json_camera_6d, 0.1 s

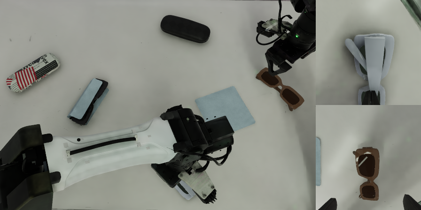R 331 -109 739, -1 46 89, 80 -53 28, 79. L 42 156 679, 0 45 89, -72 62 -31, 0. Camera 712, 0 -45 -89
{"right": {"position": [0.331, -0.109, 0.739], "rotation": [-0.599, -0.712, 0.367, 0.801, -0.529, 0.280], "gripper": 0.079}, "left": {"position": [0.042, 0.156, 0.679], "rotation": [0.691, 0.648, -0.320, -0.723, 0.617, -0.312], "gripper": 0.000}}

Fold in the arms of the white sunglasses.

{"right": {"position": [0.331, -0.108, 0.739], "rotation": [-0.599, -0.711, 0.368, 0.801, -0.529, 0.281], "gripper": 0.080}, "left": {"position": [0.038, 0.159, 0.684], "rotation": [0.691, 0.651, -0.313, -0.722, 0.612, -0.322], "gripper": 0.000}}
